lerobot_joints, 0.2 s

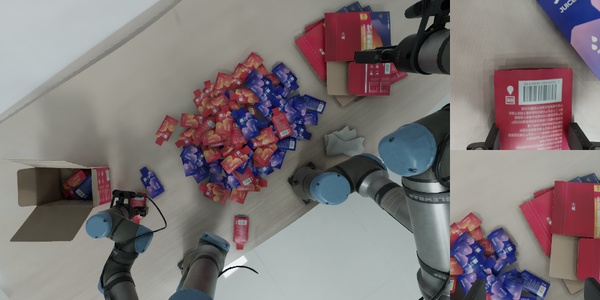R joints -103 -56 -106 -83 84 15, 294 -541 439, 40 -22 -89, -49 -87 0, 88. L joints -62 -93 -140 -37 92 72, 377 364 10, 0 0 -100, -68 -73 0, 63. Camera 302 -66 999, 4 -3 -100, -60 -80 0
{"right_j1.pos": -102.9, "right_j2.pos": -55.6, "right_j3.pos": -106.4, "right_j4.pos": -82.9, "right_j5.pos": 83.9, "right_j6.pos": 14.8, "right_grip.pos": 100, "left_j1.pos": -61.6, "left_j2.pos": -93.3, "left_j3.pos": -139.9, "left_j4.pos": -36.5, "left_j5.pos": 91.6, "left_j6.pos": 71.5, "left_grip.pos": 72}

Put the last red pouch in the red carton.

{"right_j1.pos": -102.9, "right_j2.pos": -55.6, "right_j3.pos": -106.4, "right_j4.pos": -82.9, "right_j5.pos": 83.9, "right_j6.pos": 14.8, "right_grip.pos": 100, "left_j1.pos": -61.7, "left_j2.pos": -92.1, "left_j3.pos": -139.3, "left_j4.pos": -38.4, "left_j5.pos": 91.6, "left_j6.pos": 71.5, "left_grip.pos": 46}
